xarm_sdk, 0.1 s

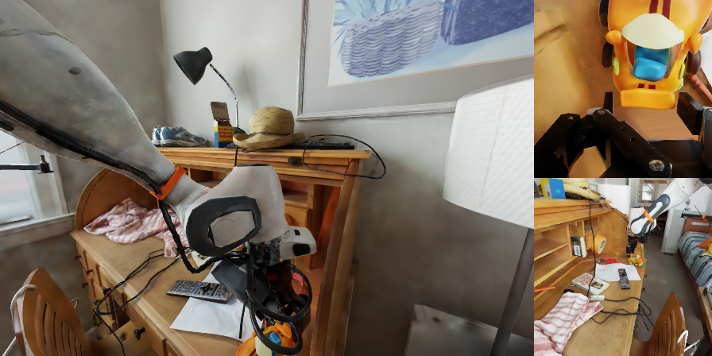R 575 -447 62, 8 -17 -98, 16 97 -16, 63. Camera 318 -598 435, 77 61 -19, 62 -79 1
arm.set_servo_cartesian([575.3, -446.5, 62.0, -170.9, 6.2, 171.7])
arm.set_gripper_position(607)

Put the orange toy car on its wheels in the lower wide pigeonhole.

arm.set_servo_cartesian([565.5, -437.9, 88.4, -171.3, 8.9, 171.8])
arm.set_gripper_position(847)
